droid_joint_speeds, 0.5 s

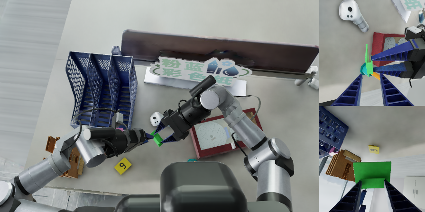R joints -53 -28 35 -77 -94 83 -5, 318 49 169, -30 66 -69, -75 -60 -26, 39. L joints -22 71 -29 -133 76 50 15, 305 89 198, 26 -62 -74, 29 -68 67, 32. Camera 71 49 1255, 33 0 -94, -2 -100 0

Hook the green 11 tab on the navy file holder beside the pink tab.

[0.02, 0.01, -0.03, -0.02, 0.03, 0.01, 0.03, 0.68, 0.00, 0.00, 0.00, 0.00, 0.00, 0.00, 0.00, 0.68]
